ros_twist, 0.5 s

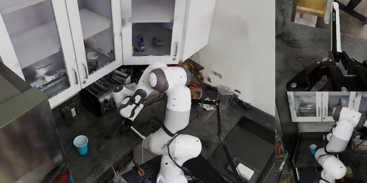R 469 -21 164, -10 -17 -98, -47 88 -11, 23. Camera -559 563 1519, 63 -40 -66, -53 -85 0

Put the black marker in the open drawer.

twist: {linear: {x: -0.090, y: -0.064, z: -0.039}, angular: {x: 0.23, y: 0.18, z: 0.57}}
gripper: {position: 0.000}
